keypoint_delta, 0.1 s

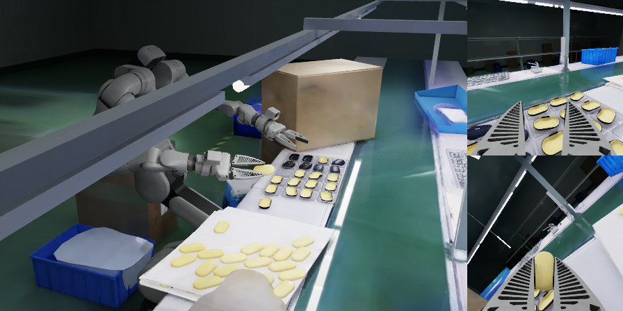R 99 636 1596, 100 8 -2, -8 73 -68, 35. L 293 662 1962, 72 24 -66, -68 5 -73, 81. Camera 803, 0 34 94, 100 0 0

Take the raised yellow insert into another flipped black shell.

R504499504496491509505484532 L486502489476474483500469480
